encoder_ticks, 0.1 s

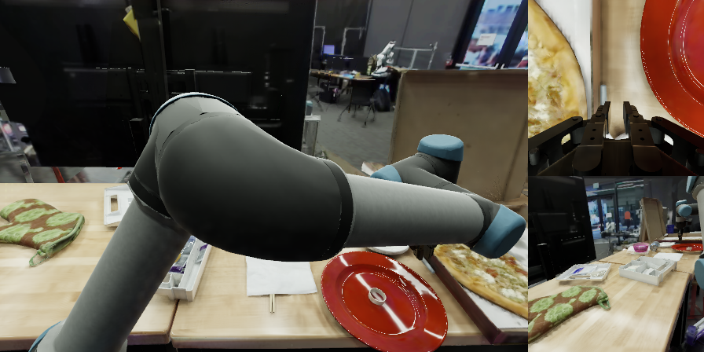R joints -226 -56 73 -119 -94 -251, 609 -466 59, 8 -19 -98, -41 89 -20, 16. Camera 15 -242 518, 83 29 -47, 34 -94 3
-526,1413,2884,697,980,-811,16

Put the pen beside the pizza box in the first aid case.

-524,1422,2907,662,977,-808,16
